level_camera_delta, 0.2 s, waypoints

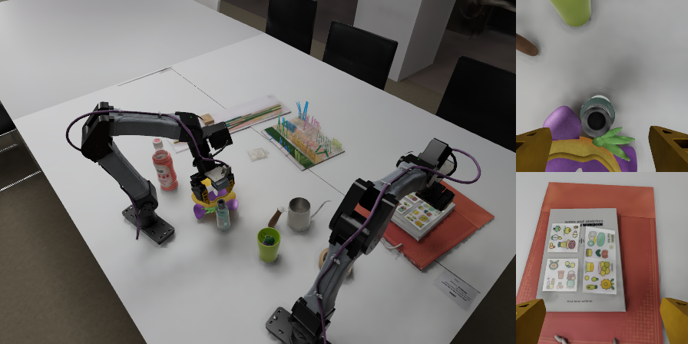R 504 760 719, 52 75 40, 60 0 -80, 83. L -124 808 751, 31 87 -39, -77 0 -63, 69. Camera 956, 0 69 73, 100 0 0

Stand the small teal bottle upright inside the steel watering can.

R500500500500500500499 L508521498499497501500
